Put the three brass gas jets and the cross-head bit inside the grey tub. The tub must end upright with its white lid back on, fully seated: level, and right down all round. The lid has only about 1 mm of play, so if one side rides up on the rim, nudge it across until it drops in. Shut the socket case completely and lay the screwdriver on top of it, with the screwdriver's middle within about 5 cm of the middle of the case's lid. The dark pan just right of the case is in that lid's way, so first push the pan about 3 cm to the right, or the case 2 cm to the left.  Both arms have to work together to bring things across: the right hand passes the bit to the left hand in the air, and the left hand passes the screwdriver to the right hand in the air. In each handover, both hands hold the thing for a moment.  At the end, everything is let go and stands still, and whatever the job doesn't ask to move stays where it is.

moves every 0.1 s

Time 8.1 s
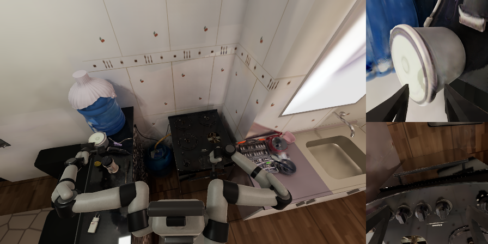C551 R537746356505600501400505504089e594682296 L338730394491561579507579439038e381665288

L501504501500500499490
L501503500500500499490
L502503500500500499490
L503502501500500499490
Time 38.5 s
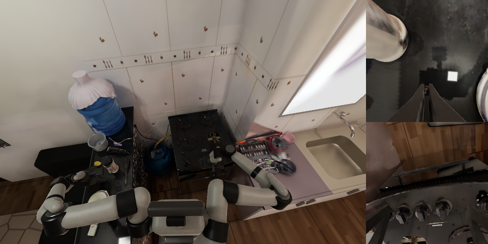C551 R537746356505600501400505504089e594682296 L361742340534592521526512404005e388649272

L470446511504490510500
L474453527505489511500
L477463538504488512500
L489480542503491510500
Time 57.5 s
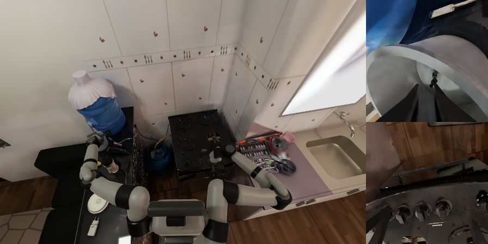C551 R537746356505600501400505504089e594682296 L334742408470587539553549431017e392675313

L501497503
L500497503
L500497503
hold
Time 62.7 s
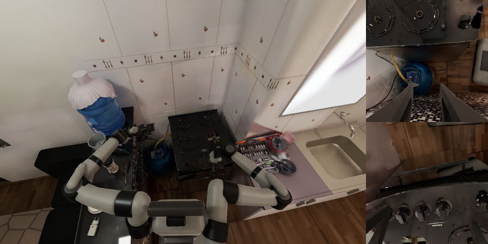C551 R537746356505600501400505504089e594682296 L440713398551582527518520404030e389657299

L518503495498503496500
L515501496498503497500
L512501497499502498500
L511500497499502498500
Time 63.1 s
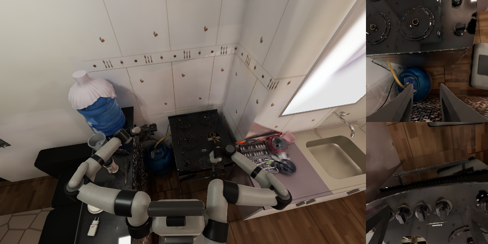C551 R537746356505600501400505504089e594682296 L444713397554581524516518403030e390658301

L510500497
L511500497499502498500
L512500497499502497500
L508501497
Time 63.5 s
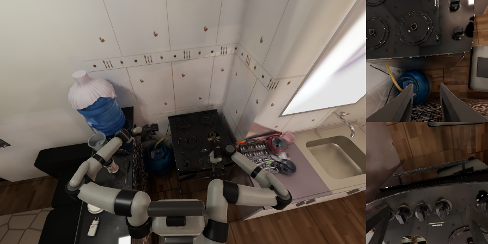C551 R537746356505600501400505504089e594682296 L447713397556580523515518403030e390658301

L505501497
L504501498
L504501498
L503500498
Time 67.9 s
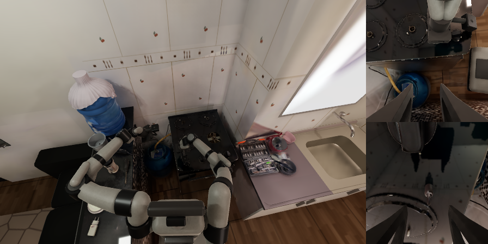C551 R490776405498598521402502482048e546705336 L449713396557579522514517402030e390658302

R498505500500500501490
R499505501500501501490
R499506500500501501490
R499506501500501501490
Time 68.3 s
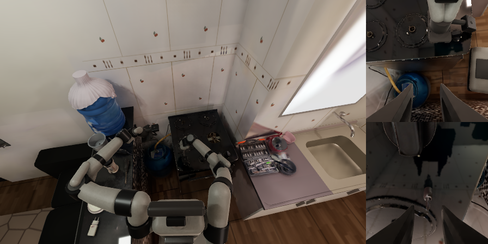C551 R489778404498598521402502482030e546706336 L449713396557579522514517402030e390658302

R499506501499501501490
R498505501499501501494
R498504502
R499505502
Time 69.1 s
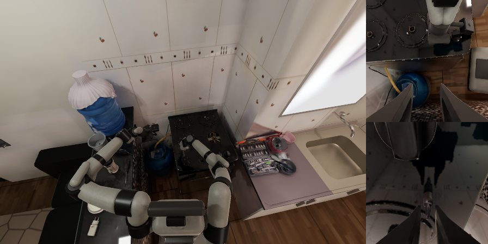C551 R489780405498598521402502482015e544707336 L449713396557579522514517402031e390658302

R500500500500500500491
R500500500500500500493
R500500500500500501495
R500500501500501501495
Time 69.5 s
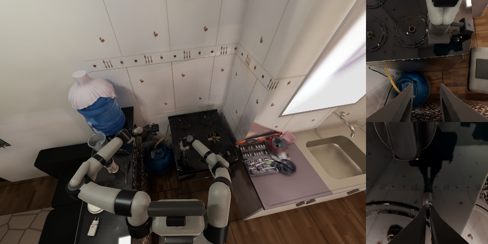C551 R489781405497598521402501483005e544707336 L449713396557579522514517402031e390658302

hold
hold
hold
R500500500500500500505
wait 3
R500496500
R500491500
R499486501
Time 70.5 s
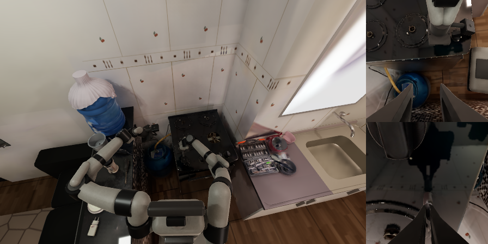C551 R487779404496598520402499482005e544707336 L449713396557579522514517402031e390658302

R501484501
R503482502
R503483502
R502483501
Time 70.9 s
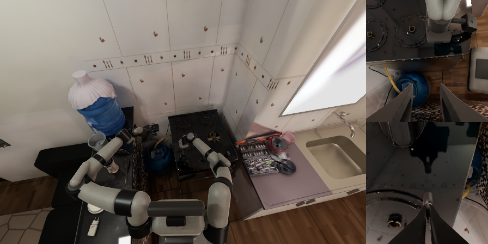C551 R487774405496598520401499483005e546705336 L449713396557579522514517402031e390658302

R502483501
R502486502
R502492501
R502497500
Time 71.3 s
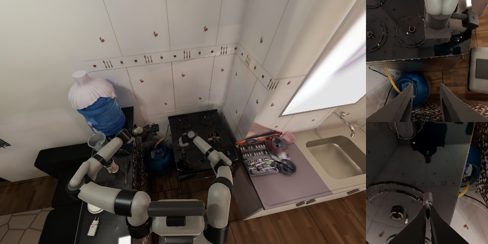C551 R487769405496598521401499483005e547702337 L449713396557579522514517402031e390658302

R502499500
R502499500
R502498500
R501499500
hold
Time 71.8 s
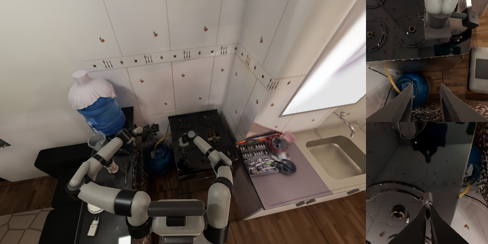C551 R488768405496598521401500483005e547702337 L449713396557579522514517402031e390658302

hold
hold
R497498499500500502500e501500500
R487491499500500509500e504501499
R474482498499500519500e507503497
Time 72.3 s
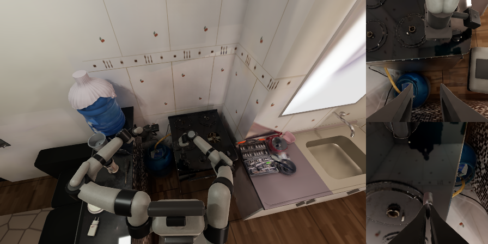C551 R486767405492598521402496481005e548702337 L449713396557579522514517402031e390658302

R465471497499499527500e510504495
R463459499499500532500e512505494
R464449498500500535500e514506493
R467441498500499536500e515506492
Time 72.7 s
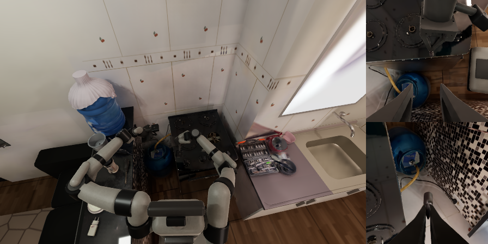C551 R470750403451585519413455479005e552703335 L449713396557579522514517402031e390658302

R475438496501498535500e514506492
R483438496502499532500e514505492
R490444495502499527500e512505492
R496456496501499521500e508504494
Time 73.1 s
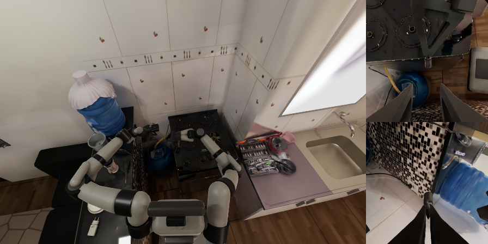C551 R461723399417553516445421473005e558705332 L449713396557579522514517402031e390658302

R499473499501500513500e505502496
R501490501500501506500e502502498
R501496503
R501497503
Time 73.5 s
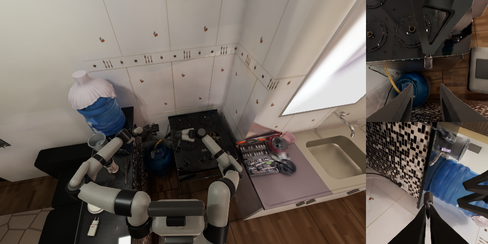C551 R460719398413547516451417473005e559706331 L449713396557579522514517402031e390658302

R501497504
R501497504
R501497503
R501498502
hold
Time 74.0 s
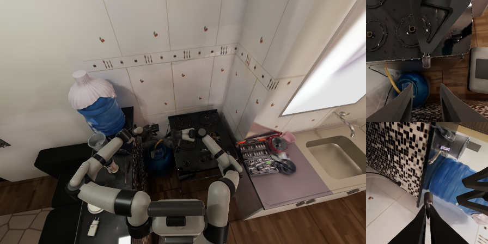C551 R461719399413546517452417473005e559706331 L449713396557579522514517402031e390659302

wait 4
L508505503
L515510505
L514509504
L509511503
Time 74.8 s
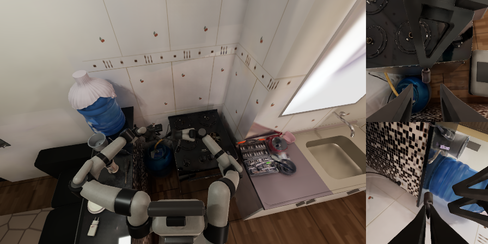C551 R461719399412545517452417474005e559706331 L454715398559578522513518402031e391660305

L506511503
L507512502
L504510502
L501509503
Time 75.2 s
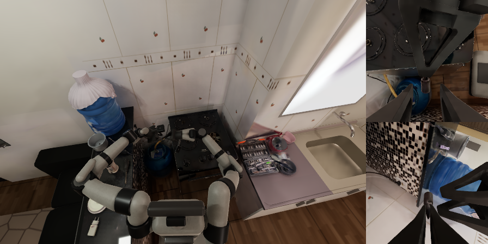C551 R461718399412545517452417474005e559706331 L457717398559578522513518402031e391662307

L501509503
L502510502
L502510502
L500509502
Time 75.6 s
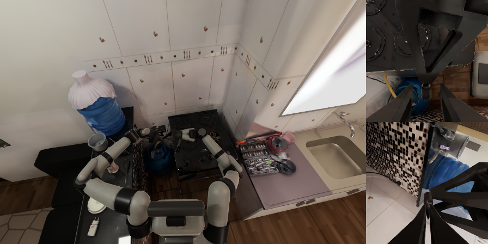C551 R461718399412545517452416474005e559706331 L459719399559578522513518402031e392663308

L498507501499499501495
L498505501499499501495
L497504501499499501490
L497504501499499501490
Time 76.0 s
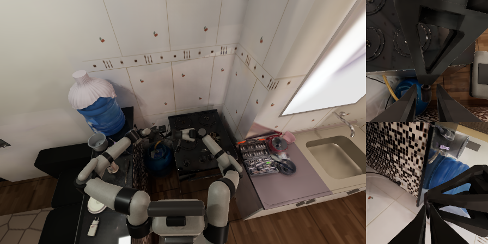C551 R461718399412545517452416474005e559706331 L459720399559578522513517402020e392664308

L497504501499499501490
L498503500499499501491
L499502500500500501493
L499501500500500501495
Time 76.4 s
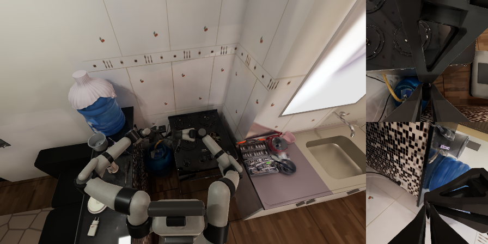C551 R461719399412545517452416474005e559706331 L458720399558578522514517402010e392664309

L499501500500500501495
L499501500500500500495
L499501500500500500505
hold
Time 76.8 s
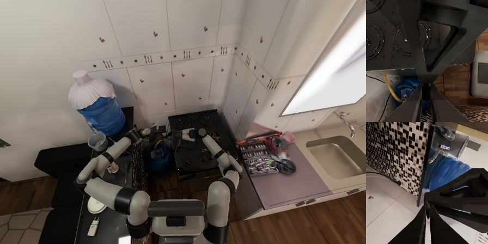C551 R461719399412545517452416474005e559706331 L458721399558578522513517402010e392664309

hold
hold
R500500500500500500517
R500500500500500500517
R500500500500500500511
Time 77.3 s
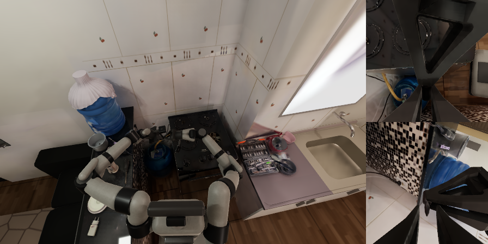C551 R461719399412545517452416474020e559706331 L458721399558579522514517402010e392664309

L501498500
L501498500
L501498500
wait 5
L487504500
L473508499
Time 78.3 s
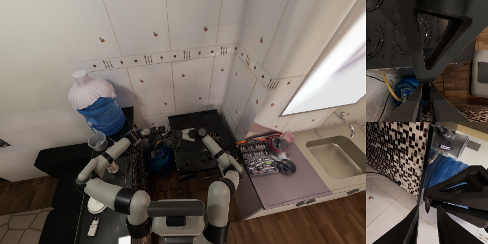C551 R461719399412545517452416474021e559706331 L456722399558578521513517402010e392664308

L462506500500497503500
L459502502500493506500
L462499501501493507500
L475497501501496505500
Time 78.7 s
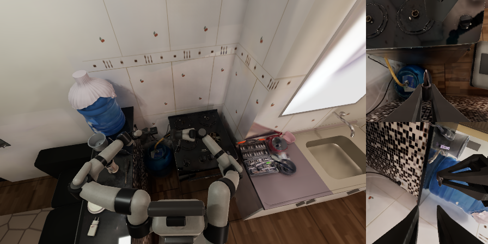C551 R461719399412545517452416474021e559706331 L441723399552582526519518404010e389662303

L473498501501495506500
L467499501501494507500
L460499501501492508500
L470498501501494505500
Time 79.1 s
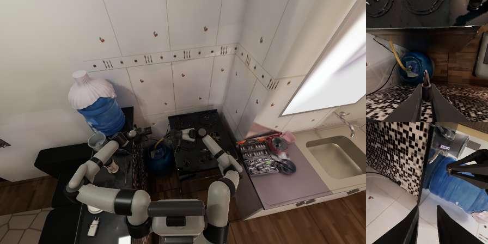C551 R461719399412545517452416474021e559706331 L430723399543585530525521405010e389659299

L472498502501495505500
L467499502501494507500
L460498501501492508500
L471498501501494505500
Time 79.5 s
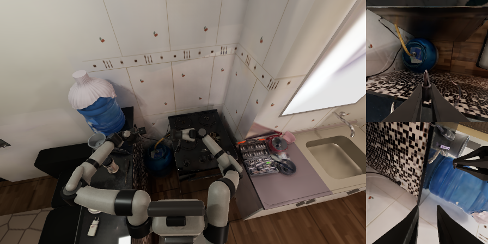C551 R461719399412545517452416474021e559706331 L417723399533588533530523408010e388657296

L471498502501495505500
L466498502501494507500
L459498501501492508500
L471497500501494505500
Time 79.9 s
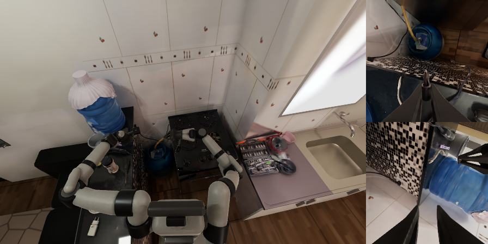C551 R461719399412545517452416474021e559706331 L405723399524590536535527410010e388656295

L473497501502495505500
L467498502502494507500
L459498501501492508500
L470498500501494505500
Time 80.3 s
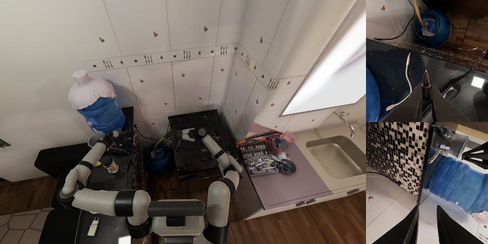C551 R461719399412545517452416474021e559706331 L393723400513591539540531414010e388656293

L473498501501495505500
L467498502501494506500
L460498501501492507500
L473498501501494505500
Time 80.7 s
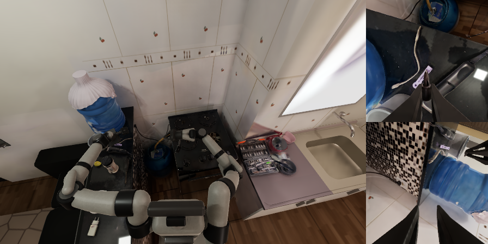C551 R461719399412545517452416474021e559706331 L381723399503592539544534417010e387656293

L473497502502495505500
L466497503502494506500
L459497502502492508500
L474498502501495505500
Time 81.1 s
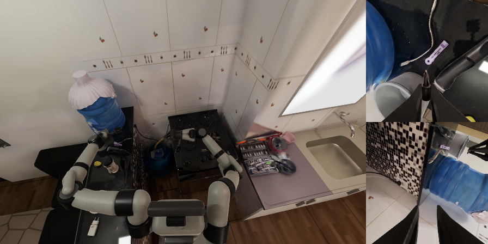C551 R461719399412545517452416474021e559706331 L367723399492591541548539421010e387656293

L477498503501495505500
L471498504502495506500
L464498503502493507500
L475498502501495505500
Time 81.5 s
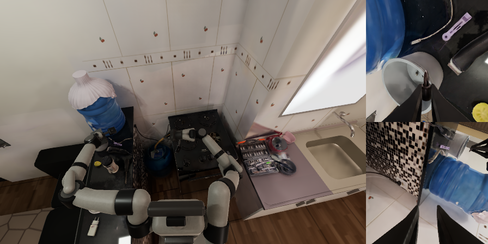C551 R461719399412545517452416474021e559706331 L354722399481590540551544426010e387658295

L477499505501495504500
L472500507502495506500
L464501506501493507500
L477501504501495504500
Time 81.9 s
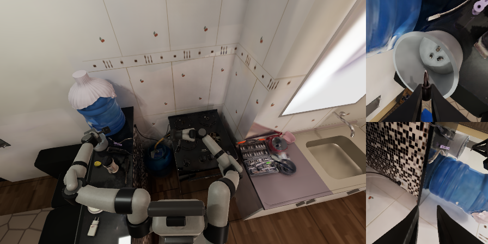C551 R461719399412545517452416474021e559706331 L342722400471587540553549431010e388661299

L486507514
L485513524
L487516521
L499525513
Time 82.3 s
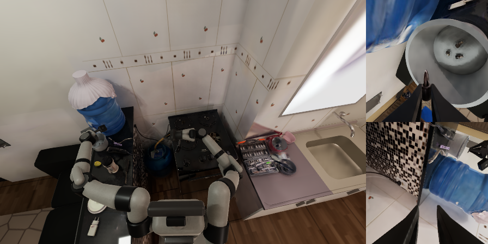C551 R461719399412545517452416474021e559706331 L334726405469586540554550433010e389667306

L504526510e502520511
L503524508e501519509
L501516503
L502512504
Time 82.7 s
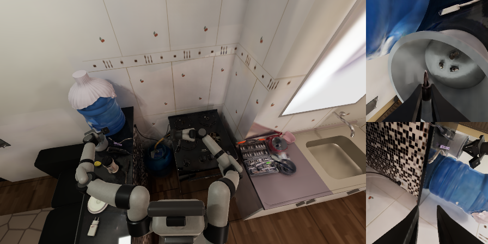C551 R461719399412545517452416474021e559706331 L334734407470587539554549431010e390672309

L501509505
L501509505
L502510504
L502508504
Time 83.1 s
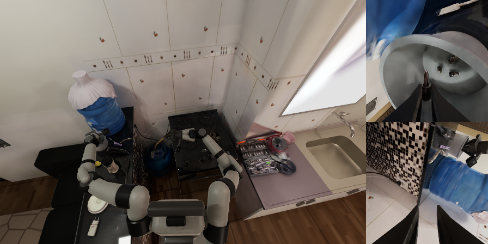C551 R461719399412545517452416474021e559706331 L334737407470587539554549431010e390675310

L502506504
L502506504
L502507505
L502504504
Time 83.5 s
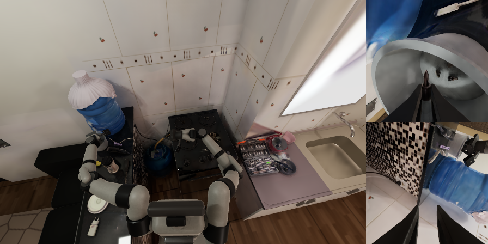C551 R461719399412545517452416474021e559706331 L334740408470587539554549432010e390676311

L502502503500501500514
L502499504501501501510
L503499504501501500505
L503499503
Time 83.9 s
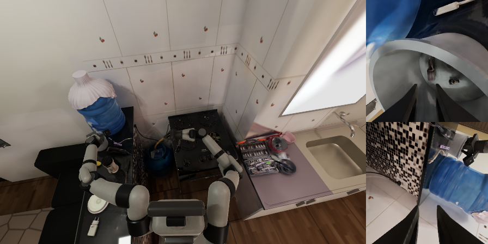C551 R461719399412545517452416474021e559706331 L333741408470587539554549431020e391676311

L502499503
L502499503
L503499503
hold
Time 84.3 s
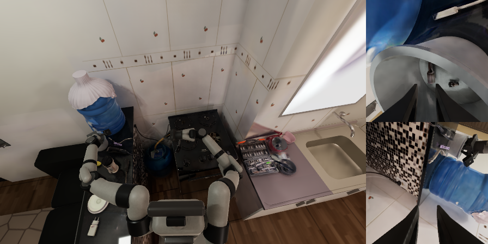C551 R461719399412545517452416474021e559706331 L334741408470587539553549431020e391676311

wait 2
L501486499
L502472498
L500461496
L496460493
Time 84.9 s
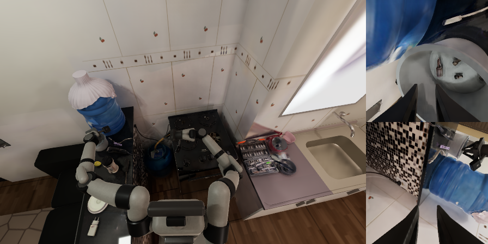C551 R461719399412545517452416474021e559706331 L336730409471586541552550431020e389671308

L504468481
L514474472
L509479466500498502500
L498481462502497503500
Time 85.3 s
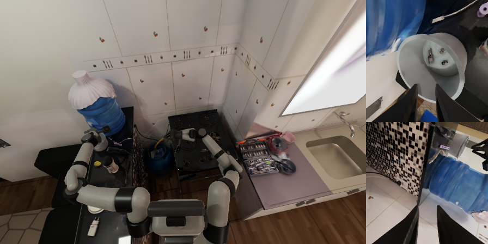C551 R461719399412545517452416474021e559706331 L343722402472587541551550430020e387662299

L494486461502497503500
L494489461502498503504
L495490461502498502500
L494491460502498502500
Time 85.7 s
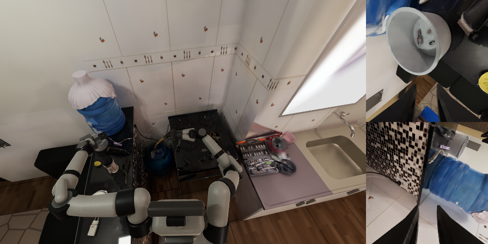C551 R461719399412545517452416474021e559706331 L342718385468584543551554433023e387652284

L493493474501498502500
L498495475501499502500
L503497469502500502500
L502497460502499502500
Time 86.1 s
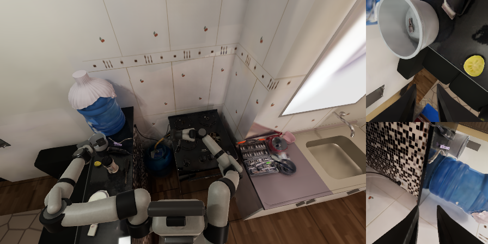C551 R461719399412545517452416474021e559706331 L343717374466583545550556434023e388647274

L495495473502498502500
L500496476503499501507
L508501470503500501507
L509505460502499501500
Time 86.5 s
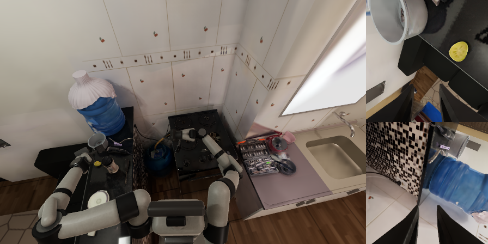C551 R461719399412545517452416474021e559706331 L345717363465580548548559436029e392643265

L500499474
L503500477502499502500
L511505473503500502500
L514511463502499501500
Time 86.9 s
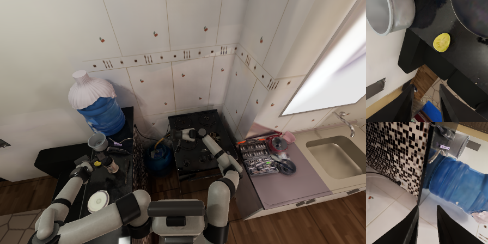C551 R461719399412545517452416474021e559706331 L349719352463578550548562438029e396640256

L504504476
L505502479502500502506
L511505474503500503506
L514511464
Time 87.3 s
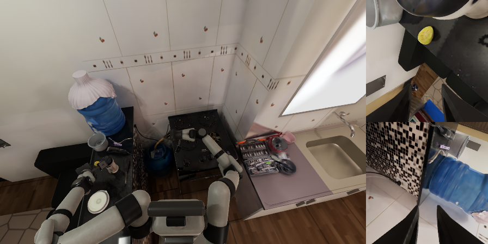C551 R461719399412545517452416474021e559706331 L353722342461576552547565439034e400638249

L506505477501499501500e512493490
L506502479502500502500e512493490
L510508471502500502500
L514514463502499501500
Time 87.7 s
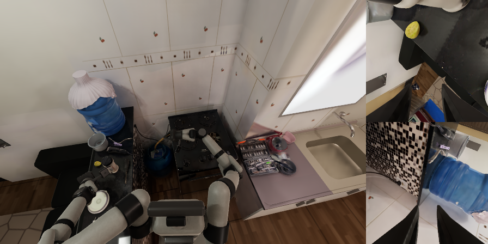C551 R461719399412545517452416474021e559706331 L357724335460574554545567441034e405636245

L506507477
L507505479501499502507
L512508473502500502507
L516514463501499501500
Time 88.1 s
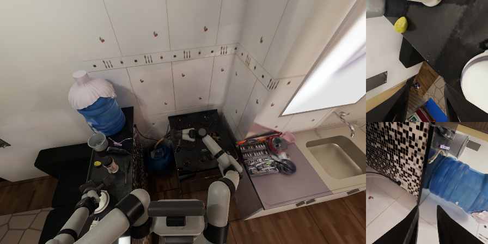C551 R461719399412545517452416474021e559706331 L362728323458571556543570443040e411635239

L507507476
L508505479502499501500e513504484
L512508473503500502500e517506479
L514510465503498502500
